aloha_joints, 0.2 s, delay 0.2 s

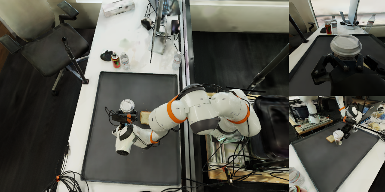R joints 16 43 -4 -100 -67 103 -34, 623 -92 112, 5 -93 -36, -100 -4 -4, 76. Camera 473 392 1272, 3 -45 -89, -100 -6 -1
[0.281, 0.746, -0.067, -1.741, -1.176, 1.805, -0.597, 0.86]

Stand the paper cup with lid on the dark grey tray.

[0.298, 0.837, -0.049, -1.593, -1.110, 1.719, -0.679, 0.87]
